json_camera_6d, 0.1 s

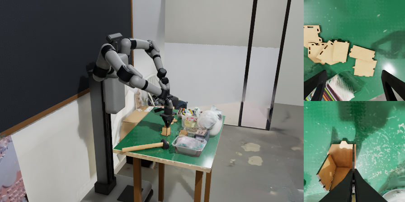R 105 167 1804, -2 95 33, 68 -23 70, 2. L 106 36 2042, 1 94 35, -49 -30 82, 76. Camera 832, 0 -94 -34
{"right": {"position": [0.105, 0.167, 1.804], "rotation": [-0.736, -0.236, 0.635, 0.677, -0.225, 0.701], "gripper": 0.002}, "left": {"position": [0.106, 0.036, 2.042], "rotation": [-0.871, 0.182, -0.457, -0.491, -0.299, 0.818], "gripper": 0.076}}

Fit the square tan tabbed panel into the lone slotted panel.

{"right": {"position": [0.109, 0.160, 1.804], "rotation": [-0.842, -0.176, 0.510, 0.539, -0.274, 0.796], "gripper": 0.000}, "left": {"position": [0.106, 0.036, 2.042], "rotation": [-0.871, 0.181, -0.457, -0.492, -0.299, 0.818], "gripper": 0.077}}
